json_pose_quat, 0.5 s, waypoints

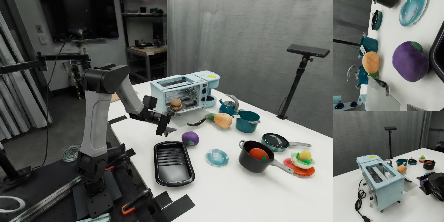R 449 133 82, 82 -44 -37, -45 -9 -89, 74. Camera 15 -458 564, 46 74 -49, 84 -54 -3
{"arm": {"position": [0.449, 0.133, 0.082], "rotation": [0.214, -0.525, 0.641, -0.517], "gripper": 0.074}}

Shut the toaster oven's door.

{"arm": {"position": [0.475, 0.137, 0.079], "rotation": [0.211, -0.528, 0.641, -0.516]}}
